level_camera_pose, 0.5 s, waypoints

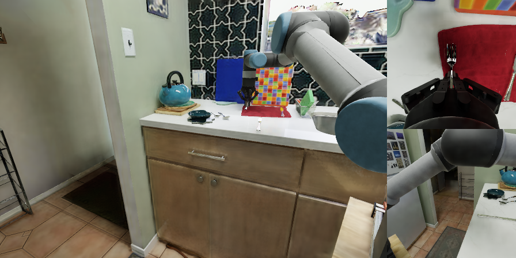R 322 244 1137, 0 100 0, 92 0 -38, 6. Camera 285, -1 33 94, 100 3 0
R580561534500600500592500462006

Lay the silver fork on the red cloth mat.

R580565534499600500593500462000
